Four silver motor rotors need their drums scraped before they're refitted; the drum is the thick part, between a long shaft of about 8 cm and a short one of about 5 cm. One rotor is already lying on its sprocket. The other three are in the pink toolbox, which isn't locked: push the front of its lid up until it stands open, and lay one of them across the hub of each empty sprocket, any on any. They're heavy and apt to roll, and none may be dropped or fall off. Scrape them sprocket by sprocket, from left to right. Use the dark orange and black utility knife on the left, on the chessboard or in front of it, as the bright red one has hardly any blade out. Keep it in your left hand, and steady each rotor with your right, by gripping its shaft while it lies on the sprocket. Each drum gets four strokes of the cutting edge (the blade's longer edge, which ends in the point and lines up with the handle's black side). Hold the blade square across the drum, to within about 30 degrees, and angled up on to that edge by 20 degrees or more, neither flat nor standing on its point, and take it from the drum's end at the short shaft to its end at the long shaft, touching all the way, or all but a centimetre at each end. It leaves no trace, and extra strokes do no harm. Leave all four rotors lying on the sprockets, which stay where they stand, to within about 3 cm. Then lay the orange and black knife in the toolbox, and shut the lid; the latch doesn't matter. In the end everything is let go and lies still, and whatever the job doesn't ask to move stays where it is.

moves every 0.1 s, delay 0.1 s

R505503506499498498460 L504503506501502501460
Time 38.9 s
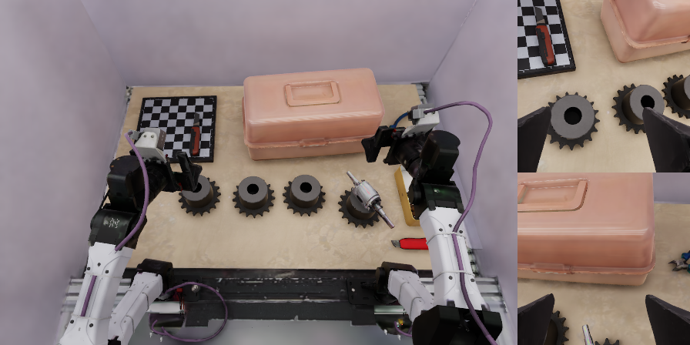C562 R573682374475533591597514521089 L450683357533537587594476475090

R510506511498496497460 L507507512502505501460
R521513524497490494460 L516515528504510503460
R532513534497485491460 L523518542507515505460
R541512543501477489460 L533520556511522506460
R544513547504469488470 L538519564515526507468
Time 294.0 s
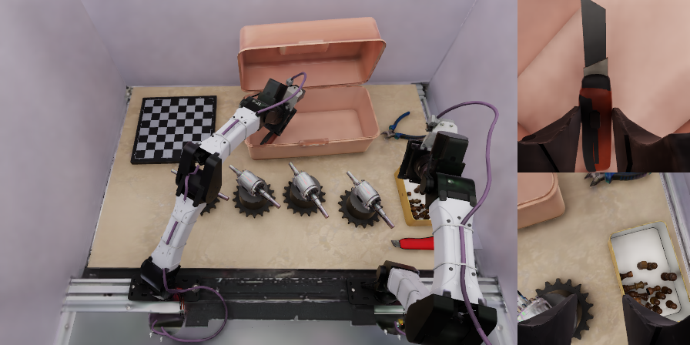C562 R595698360515569570598500479044 L512736419537579549576506435031

L493512499496498503490
L493508500498498502490
L493508500498498502490
L493508500498498502490
L493507500498498502490
L493507500498498502490
L493507500498498502490
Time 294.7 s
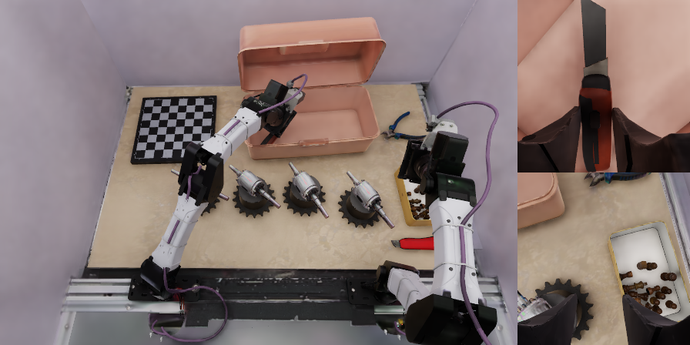C562 R595698360516569570598500479044 L512738418535581547575505435031

L494507500
L494507500
L496506499
L496506499
L497505499
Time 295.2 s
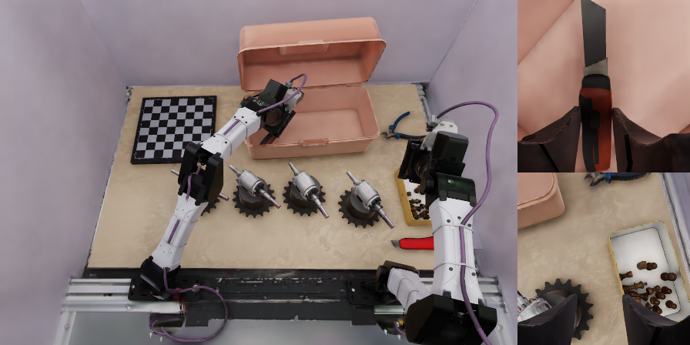C562 R595698360516569570598500479044 L511738419534581547576505435031

L498505499
L498505499
L498505499
L498505498
L498504498
L499503498
L500502498
L500502498
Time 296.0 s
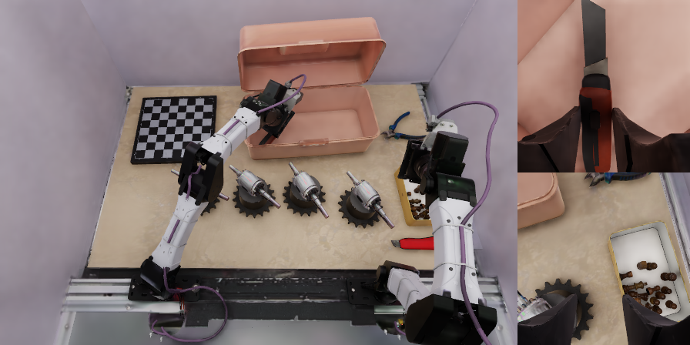C562 R595698360516569570598500479044 L510739419533581547577506436031

L501501498
L501501498
L501501498
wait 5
L501498499
L502497500
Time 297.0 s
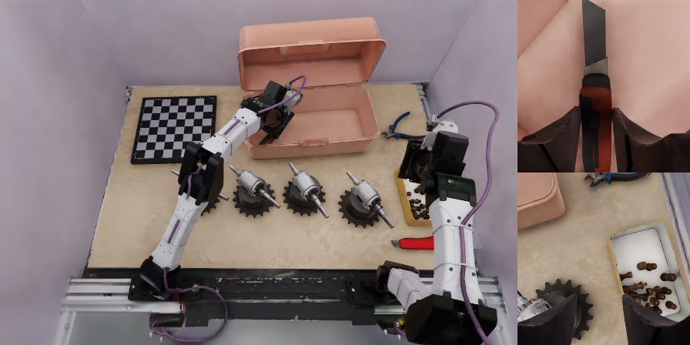C562 R595697360516569570598500479044 L510740418533582547577506436031

L502496501
L502496501
L502496501
R496497506502501504516 L502496501501500499522
R492494512503502508516 L502496501501500499522
R483488528507504517511 L502486501503500497521
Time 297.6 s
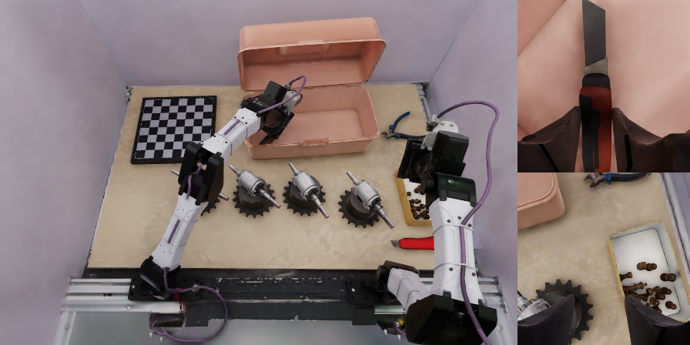C562 R595697360515569571598500478054 L510740418532583546577506436040

R475484542510505526500 L503476502505500496500
R465480556513506534500 L503454502510500492500
R460474564516507540500 L506423506517500487500
R457468569519509543500 L506395503522500483500
R456464571520509545500 L508375503525500479500
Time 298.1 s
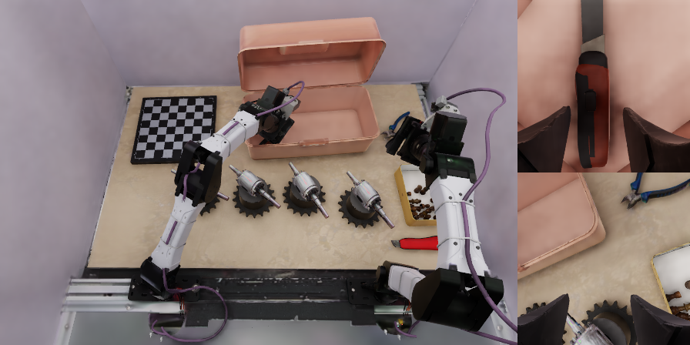C562 R587691375500564577591532473060 L507741414532584545576506436052

R456461572521510545500 L502373495523500479500
R456459572521509546500 L495382487518500481500
R457456572522510546500 L485403467510500486500
R458454572522510546500 L477421451504500490500
R460451571523510546500 L473439433501500494500
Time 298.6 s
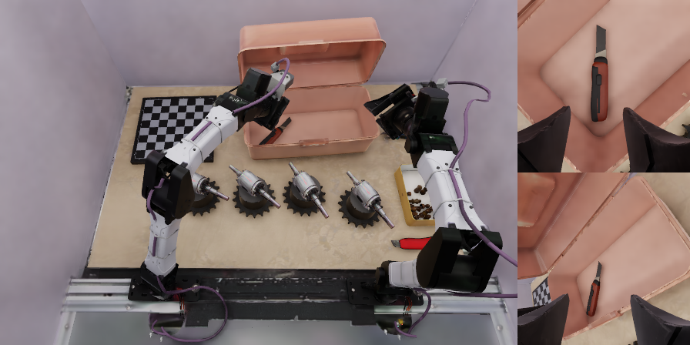C562 R572682400483544588560575474060 L504705408544568559578505437052

R462449571523510546500 L473448423499501495500
R467451568522510542500 L478454424501501494500
R472453565520510539500 L482459429502501494500
R481462559517508528500 L486466442502500495500
R489470553513507520500 L486472453502499496500
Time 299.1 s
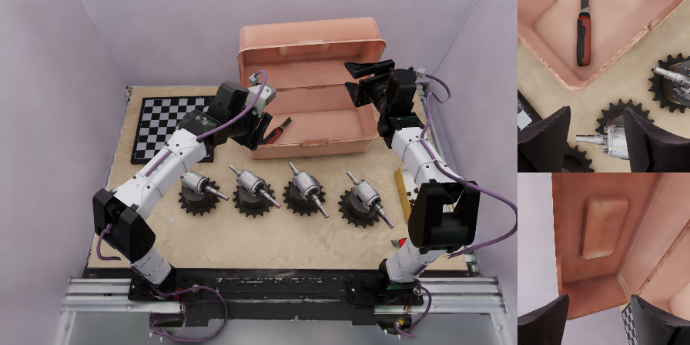C562 R557672425476518596517598486060 L493690380547568557577500436052

R495479547509505512500 L489479468502497497500
R497486542507504507500 L490486476501497498500
R496493533505503504500 L494488486502497498500
R496499526503502503500 L497490493502498498500
R497502515501502502500 L498490497503498498500
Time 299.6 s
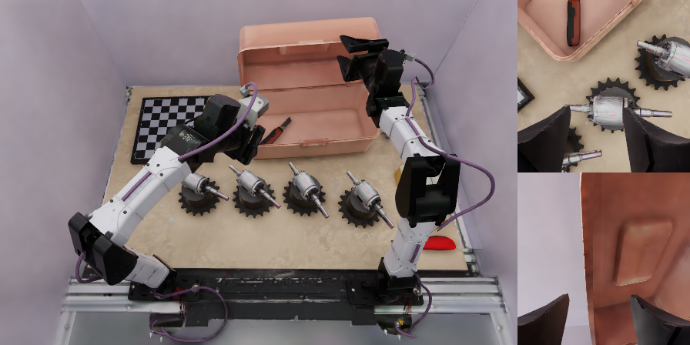C562 R554666442479507598505600494060 L490686369547568556577499437052

R498501509 L499489498503499498500
R499502504 L500488499504499497500
R499503503 L500488499504499497500
R499504503 L500488499504499497500
R498504503 L501489500503499497500
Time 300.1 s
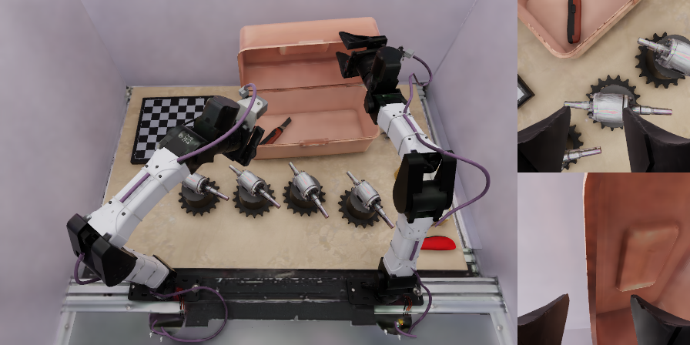C562 R554665444480506598504600495060 L489685368547568557578499437052

R498504503 L502493502502500498500
R499503503 L503497503
R500502502 L503499503
L503499503
R501497500 L502499503
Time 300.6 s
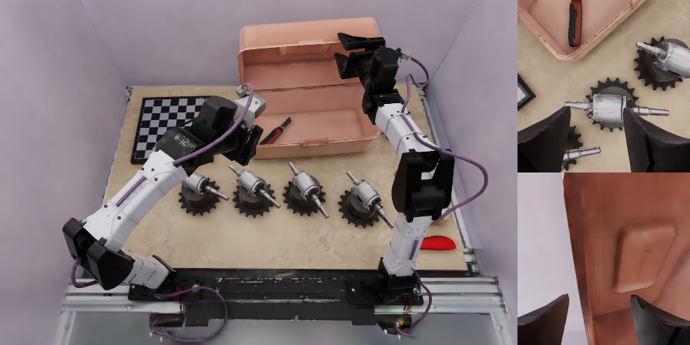C562 R553667445480507598503600494060 L489683368547566558578499438052

R501497500 L502500502
R501497500 L501500502
R501497500
R501497500
R501497500
R500497500 L501498500
R500498500 L501497500
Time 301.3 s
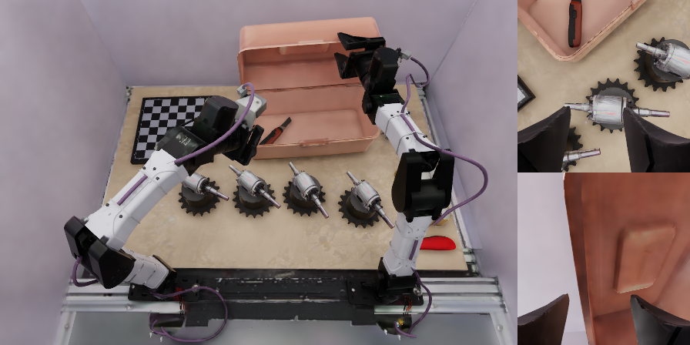C562 R553666445481506598503600494060 L489684369547566558578499438052

L501497500
L500498500
hold
hold
hold
R500501500500500500460
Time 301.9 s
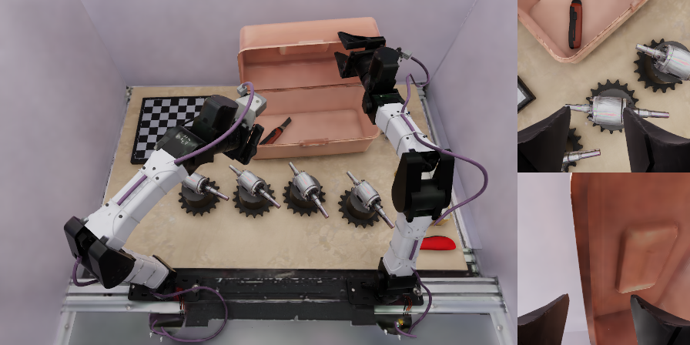C562 R553666445481506598503600495060 L490683369548566559578499438052

R500501500500500500460
R500501500500500500460
R500501500500500500478
R500504500499500500484
R500506499498500500491
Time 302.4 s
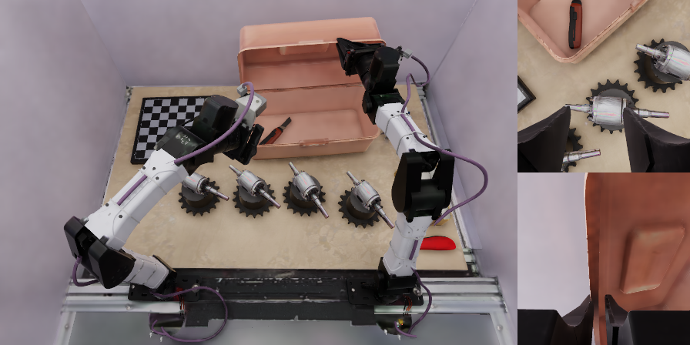C562 R553664445481503598502600497010 L490683369548566559578499438052

R500506499498500500491
R500506499498499500492
R500543499487499498492
R500579499476499496492
R500614493465499494492
R500647487454499492492
R501673473450498491492
R501701458445497490492
R502696450454497492491
R501695446459497493491
R501677449467497494491
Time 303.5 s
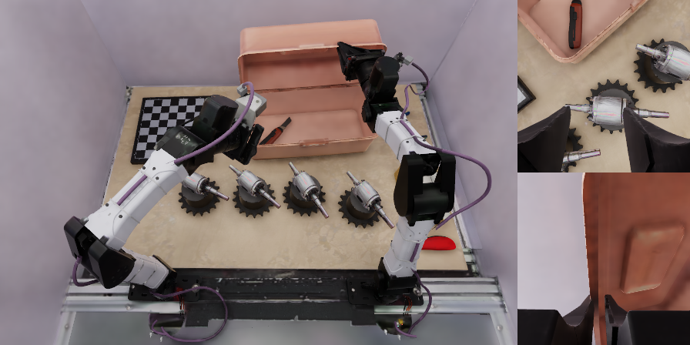C562 R554665440481495598501600505010 L490683369548566559578499438052

R500657457473498495491
R501631460474499496491
R501610462474499497491
R502601463470499497491
R502587463470500497491
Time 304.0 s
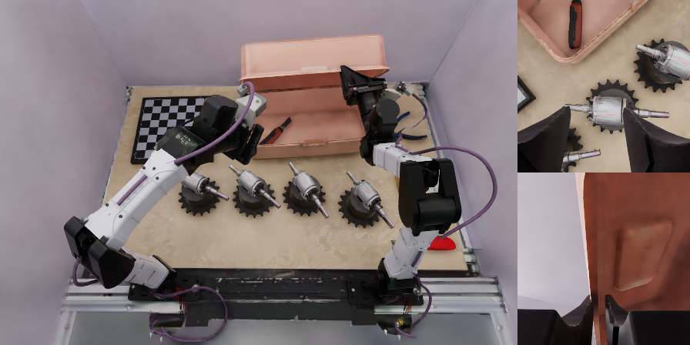C562 R555672423481477595499597523011 L490683369548566559578499438052

R502586466467500496490
R502583468466500496490
R502577474468500496490
R501571478470500496490
R500541486482499498490
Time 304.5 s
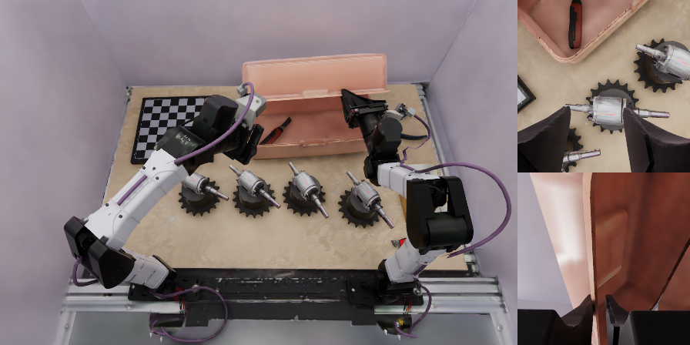C562 R556681412480490598501600510011 L490683369548566559578499438052

R500514492492500499490
R501514494493500499490
R500515494493500499490
R501516494493500499490
R500516494493500499490
R500516494493500499490
R500516494493500499490
R500515495493500499490
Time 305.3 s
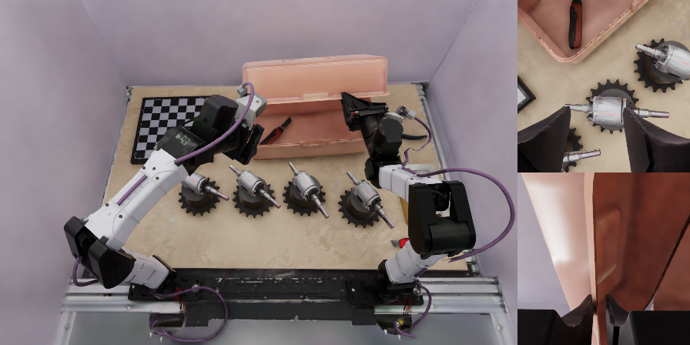C562 R556682411480494598501600507011 L490683369548566559578499438052

R500515497494500499490
R500515499495499499490
R500514500495499499490
R499514500495499499490
R498513500496500500490
R499512500496500500490
R500511500496500500490
R501511501496500500490
R500511501497500500490
R500510501497500500490
R499510501497500500490
R500510501497500500490
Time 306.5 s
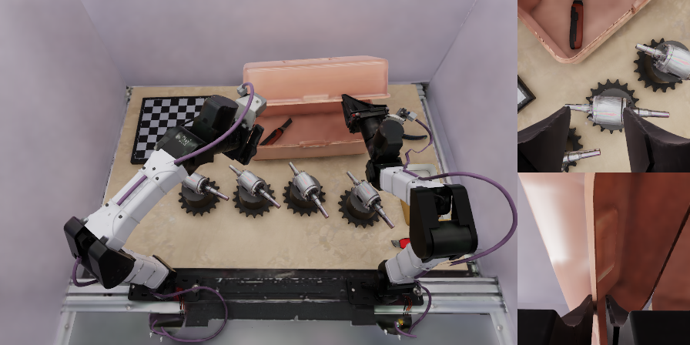C562 R556683410481495598501600505011 L489683369548566559578499438052

R500510501497500500490
R501509501497500500490
R500509501497500500490
R500509501497500500490
R499509501497500499490
R500509501497500499490
R500509501497500499490
R500509501497500499490
R500509501497500499490
R500509501497500499490
R500509501497500499520
R500508501497500499520
R500508501497500499518
R500499502
R500498503
R500498503
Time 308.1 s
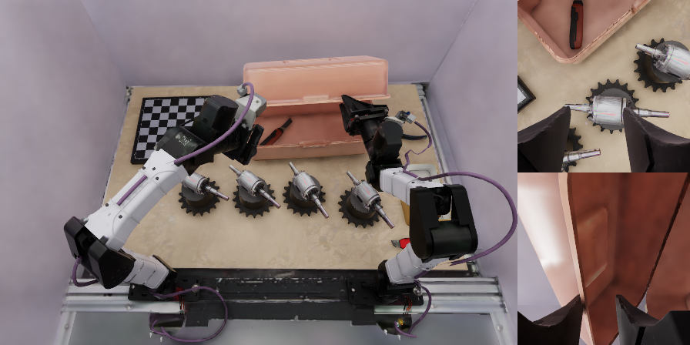C562 R556685409481498598501600502031 L489683369548566559578499438052

R500498503
R501498494
R502498485
R504490475501498499500
R504478468502496500500
R503447475504492500500
R503414482509490501500
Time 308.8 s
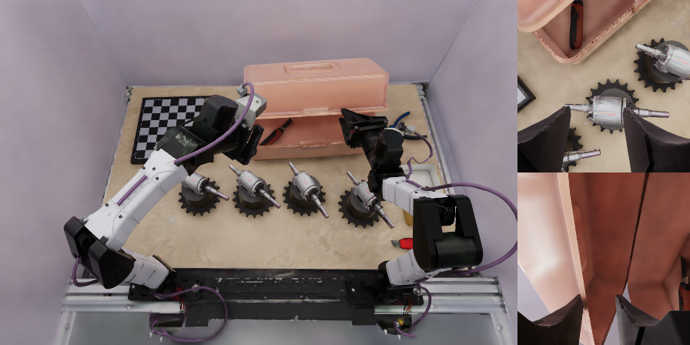C562 R556694402479512597502599488031 L489683369548566559578499438052

R501381502514490501500
R498358519518492500500
R495354538518495498500
R496366547515499496500
R498396558508503495500
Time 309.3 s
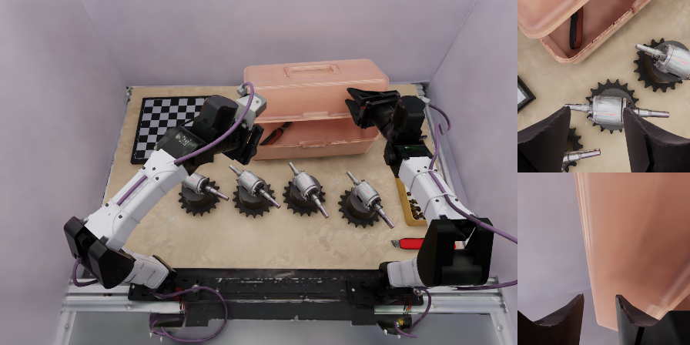C562 R557670407471520593502598480031 L489683369548566559578499438052

R498417562503506494500
R500440561499508494500
R499452558497508494500
R501469545498508495500
R503481537500507496500
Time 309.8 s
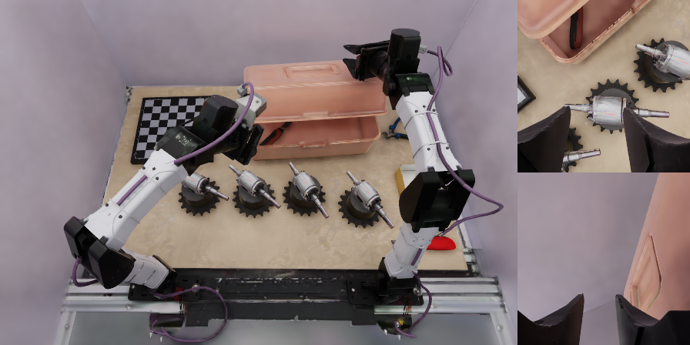C562 R556661430476539589507592462031 L489683369548566559578499438052

R504489514505506497500
R503483502512504499500
R503476486516503499500
R503470477517502498500
R504475472514501497500
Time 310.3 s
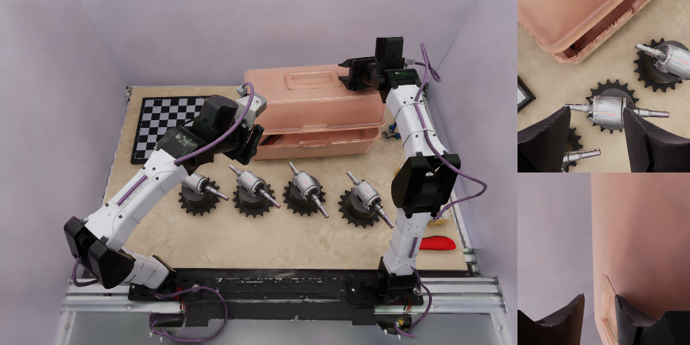C562 R557682432481560578508580440029 L489683369548566559578499438052

R504482472511501497500
R504487474511501497500
R504496473508501496500
R504506473506501496500
R504517474504501496500
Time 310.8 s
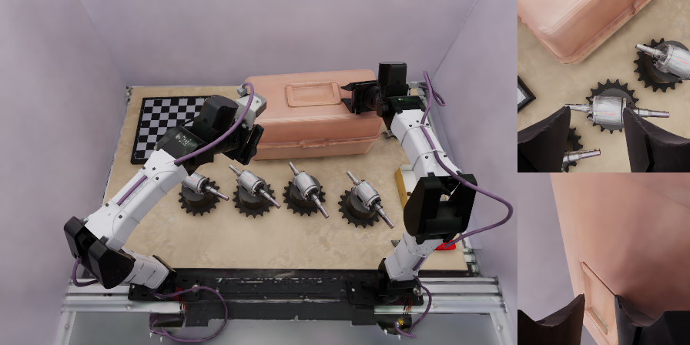C562 R558687417482561577509579440029 L489683369548566559578499438052

R504526476503501496500
R504535476500501496500
R504536480497501496500
R504540481494501495500
R503530486493500495500
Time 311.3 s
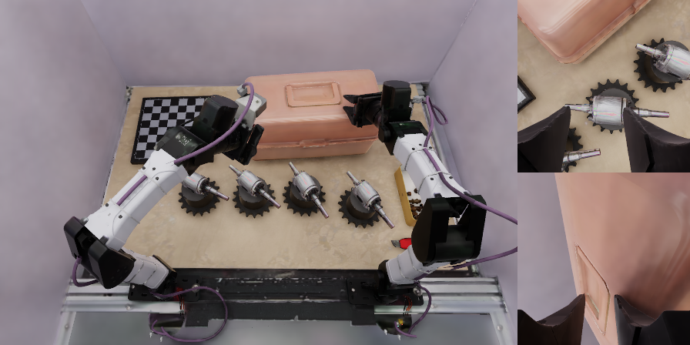C562 R558687410482550584507586450028 L489683369548566559578499438052

R502521489493500495500
R502504492494500496500
R501489494497500497500
R502481485498500497500
R502472477500500497500
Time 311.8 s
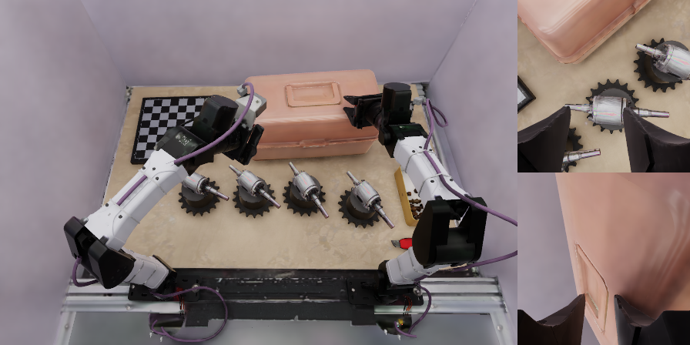C562 R558687409482551584507586450028 L489683369548566559578499438052

R503465463503500497500
R503457452505500498500
R503454453508501498500
R503443464513501499500
R501431483521501499500
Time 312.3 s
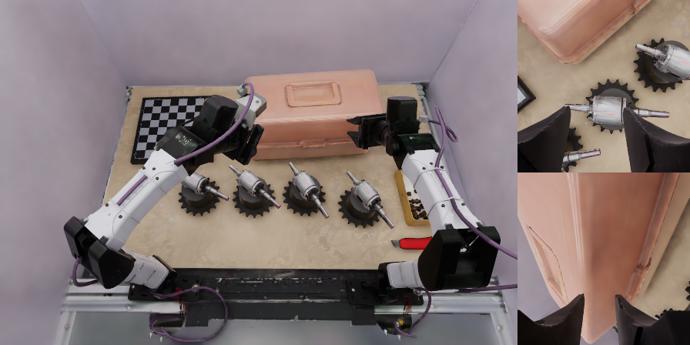C562 R559691390483567572509574434030 L489683369548566559578499438052

R501430494524501500500
R500437505524501500500
R500441513524501500500
R500441519525501500500
R499440521526501500500
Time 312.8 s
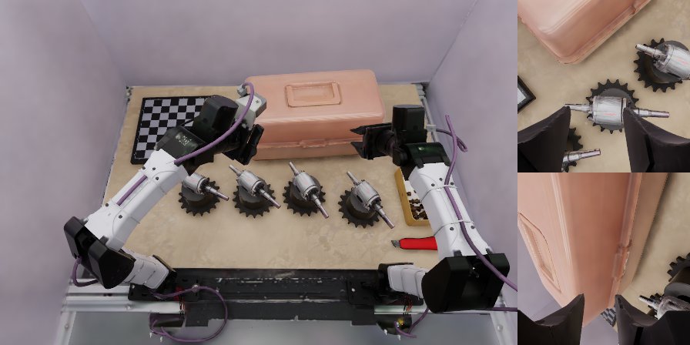C562 R560688381483569571510572432030 L489683369548566559578499438052

R499439522526500500500
R499439522526500500500
R499440522526500501500
R499442522525501501500
R499449523523500501500
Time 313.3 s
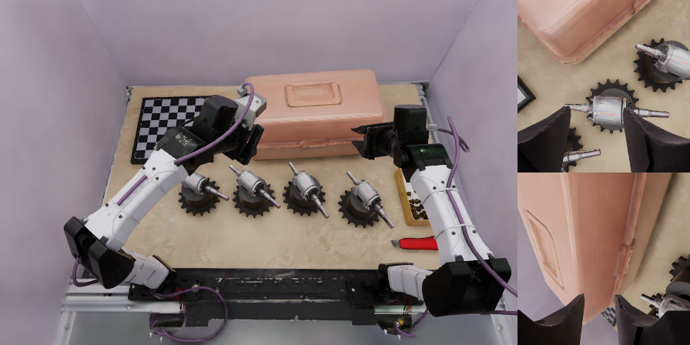C562 R560685381484566573510575435030 L489683369548566559578499438052

R499461521518500501500
R499475519513500501500
R500484515510500501500
R500488512508500501500
R500492510506500501500
